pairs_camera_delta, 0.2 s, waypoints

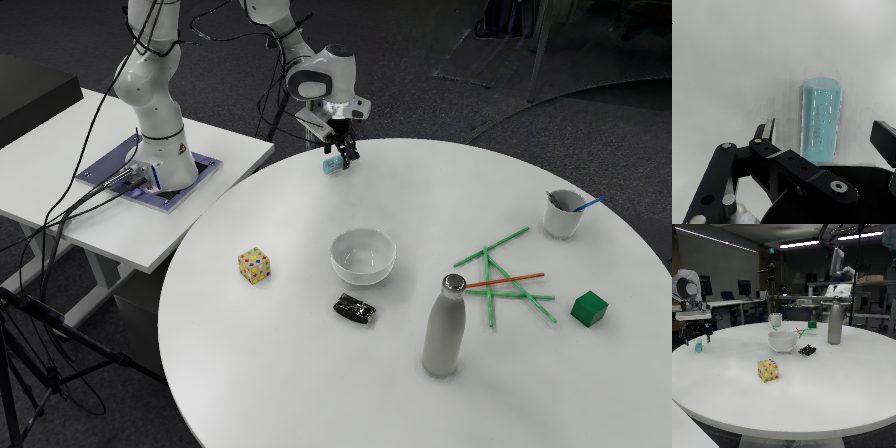R 2 -180 1684, -2 75 66, -56 -56 61, 88. Camera 1017, 0 -75 -67

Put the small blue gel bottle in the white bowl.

position x=+7 y=+8 z=+11 rotation rx=+0.0 ry=+0.8 rz=-1.0
